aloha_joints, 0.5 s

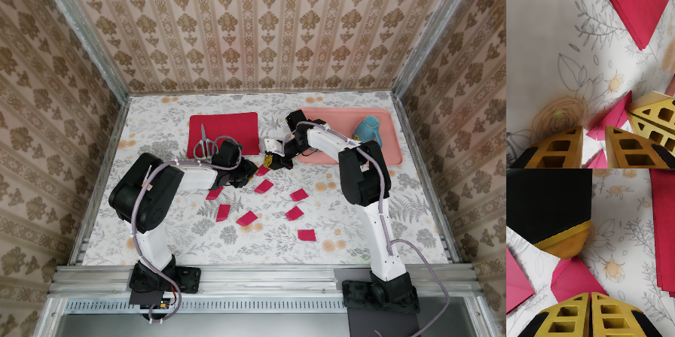R joints 25 142 110 -44 -48 -72, 401 33 16, -20 73 -66, 97 26 0, 0. L joints -29 106 49 7 13 -74, 365 81 16, 45 -48 -76, 52 -55 66, 14. Camera -93 20 851, 49 6 -87, 8 -100 -2
[-0.514, 1.847, 0.856, 0.114, 0.222, -1.295, 0.15, 0.428, 2.483, 1.918, -0.771, -0.835, -1.265, 0.00]

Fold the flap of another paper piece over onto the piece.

[-0.530, 1.832, 0.886, 0.068, 0.209, -1.310, 0.16, 0.429, 2.495, 1.916, -0.774, -0.831, -1.265, 0.00]
